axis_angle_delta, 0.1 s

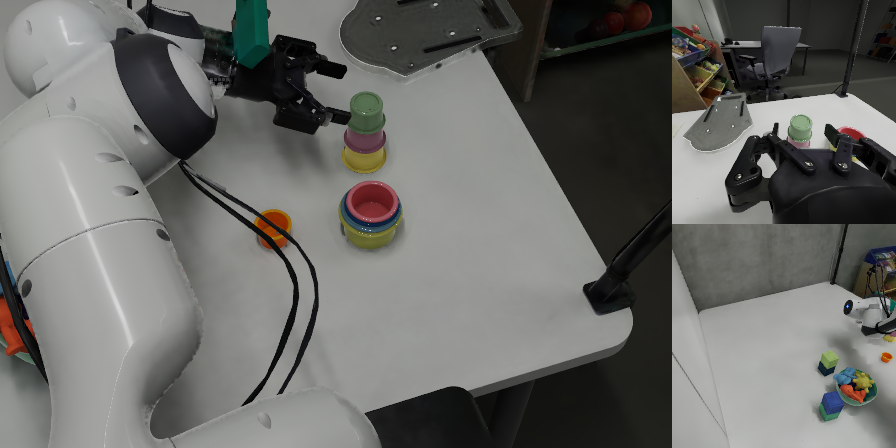R 640 -325 125, -23 -89 -39, -97 25 0, 82. Camera -251 -8 1152, 55 -19 -81, -32 -95 0

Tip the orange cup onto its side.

position: -0.6 2.3 1.5; rotation: 0.92 -0.31 -0.24 5.8; gripper: 8.1
